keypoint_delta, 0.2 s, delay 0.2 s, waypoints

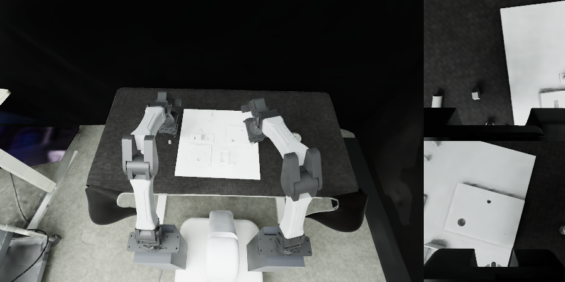R 179 883 531, -8 92 38, 98 0 21, 10. L -199 923 592, 7 94 33, 98 -1 -17, 30. Camera 969, 0 85 52, 100 1 0

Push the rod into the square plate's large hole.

R447490498501501496481501496 L438483495501494518492491520
